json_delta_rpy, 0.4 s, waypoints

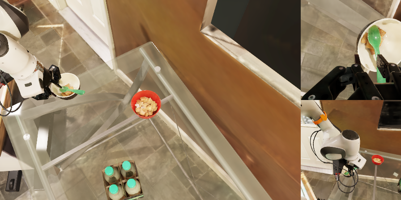R 379 -68 106, 11 16 -98, 52 84 19, 33. Camera 708 -571 971, 3 45 -89, 100 -6 0

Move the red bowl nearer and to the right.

{"arm": {"position": {"x": 91.9, "y": 14.9, "z": 19.0}, "rotation": {"roll": -9.6, "pitch": 2.0, "yaw": 25.0}, "grip": 0.45}}
